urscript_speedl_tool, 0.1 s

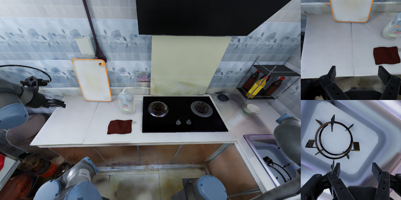R 966 806 298, -1 100 0, -54 0 84, 71. L -516 495 427, 3 88 47, 100 -3 0, 88. Camera 1054, 2 71 70, 100 -2 0

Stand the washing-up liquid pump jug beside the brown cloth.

speedl(in_tool([0.000, 0.002, 0.012, 0.00, 0.00, 0.00]), a=5) # right
rq_move(48) # right
speedl(in_tool([0.000, 0.000, 0.000, 0.00, 0.00, 0.00]), a=5) # left
rq_move(0) # left
